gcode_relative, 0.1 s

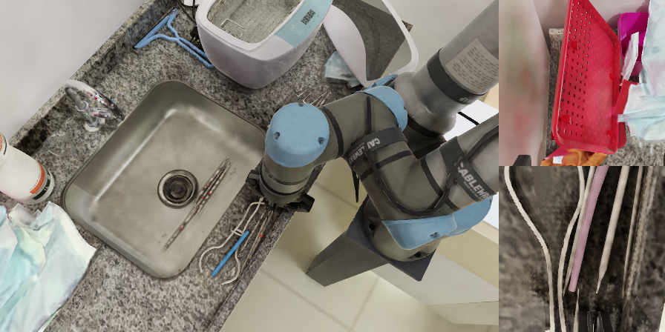R 225 -204 134, 0 0 -100, -99 -12 0, 8. L 372 364 538, 50 0 -87, 0 -100 0, 88. Camera 157 4 874, 20 -30 -93, -83 -55 0

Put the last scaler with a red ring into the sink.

T1 G91 G1 X0.0 Y0.0 Z0.0 A0.0 B0.0 C0.0 S0.0
